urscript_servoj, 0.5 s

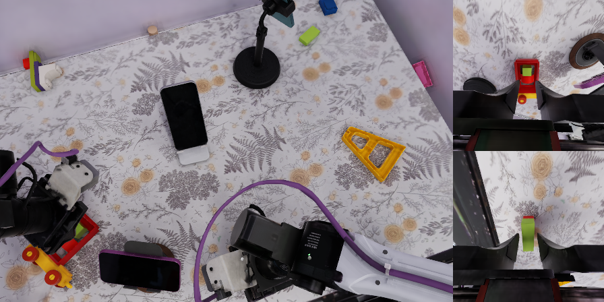R joints 50 85 49 -38 -14 -40, 158 -86 45, -2 36 -93, 100 4 0, 45. L joints -6 101 75 -53 16 51, 339 254 80, 15 -29 -94, -85 -52 2, 36. Camera 150 -6 772, 32 -10 -94, -31 -95 0
servoj([0.8681, 1.4791, 0.8511, -0.6700, -0.2501, -0.6981]) # right
rq_move(125) # right
servoj([-0.0998, 1.7656, 1.3102, -0.9313, 0.2786, 0.8923]) # left
rq_move(151) # left

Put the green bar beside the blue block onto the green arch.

servoj([0.5266, 1.3983, 0.9678, -0.8492, -0.4751, -0.9871]) # right
rq_move(36) # right
rq_move(150) # left
